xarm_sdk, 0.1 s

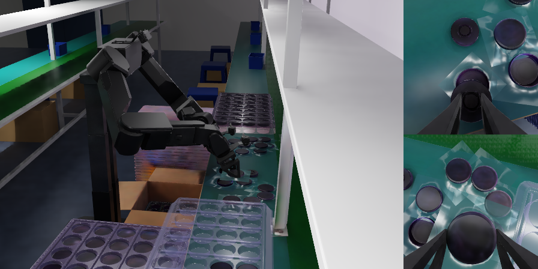R 483 -307 100, 48 13 -87, 26 -97 0, 62. L 428 -92 65, 48 -14 -87, -27 -96 1, 25. Camera 518 -1829 799, -10 93 -34, 99 10 0
right.set_servo_cartesian([483.5, -307.0, 99.9, -179.9, -29.8, 15.0])
right.set_gripper_position(529)
left.set_servo_cartesian([428.3, -92.3, 65.4, 179.6, -29.8, -15.4])
left.set_gripper_position(209)

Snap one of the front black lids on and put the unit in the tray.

right.set_servo_cartesian([483.6, -306.9, 99.7, -180.0, -29.8, 15.1])
right.set_gripper_position(433)
left.set_servo_cartesian([432.2, -93.6, 61.2, 179.5, -30.4, -15.4])
left.set_gripper_position(104)
